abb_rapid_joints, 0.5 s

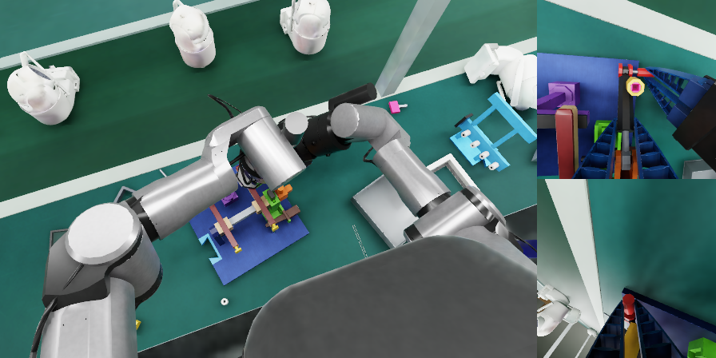R joints -38 -24 13 -55 -67 59 -26, 488 -96 34, 31 59 -74, -85 -18 -49, 12. L joints -81 14 -76 -67 63 72 -2, 421 -66 93, 23 -3 -97, 30 -95 10, 20. Camera 144 23 878, 31 -11 -94, -33 -95 0
T_ROB_R: MoveAbsJ [-38.2,-24.3,13.3,-55.4,-66.6,58.8,-25.5], vmax, fine, tool0;
T_ROB_R: g_MoveTo 12.2;
T_ROB_L: MoveAbsJ [-81.4,13.6,-76.2,-66.6,63.0,71.6,-1.9], vmax, fine, tool0;
T_ROB_L: g_MoveTo 20.4;

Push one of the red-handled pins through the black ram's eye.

T_ROB_R: MoveAbsJ [-38.0,-23.7,13.8,-56.4,-65.8,58.3,-24.3], vmax, fine, tool0;
T_ROB_R: g_MoveTo 0.0;
T_ROB_L: g_MoveTo 0.0;
